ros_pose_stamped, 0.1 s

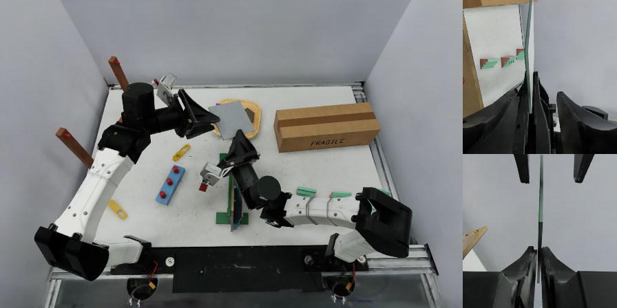R 275 -3 319, 87 41 27, -9 -40 91, 3. L 294 67 361, 48 -82 -31, -8 -40 91, 41. Camera -161 5 959, 51 1 -86, -1 -100 -2
right_pose: {position: {x: 0.2755, y: -0.0026, z: 0.3194}, orientation: {x: 0.402, y: 0.452, z: 0.732, w: 0.312}}
right_gripper: {position: 0.0026}
left_pose: {position: {x: 0.2936, y: 0.0671, z: 0.3609}, orientation: {x: 0.804, y: 0.105, z: 0.228, w: 0.539}}
left_gripper: {position: 0.0411}

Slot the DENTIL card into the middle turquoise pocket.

right_pose: {position: {x: 0.2757, y: -0.0027, z: 0.3196}, orientation: {x: 0.402, y: 0.452, z: 0.732, w: 0.312}}
right_gripper: {position: 0.0000}
left_pose: {position: {x: 0.3038, y: 0.0555, z: 0.3539}, orientation: {x: 0.807, y: 0.096, z: 0.239, w: 0.531}}
left_gripper: {position: 0.0415}
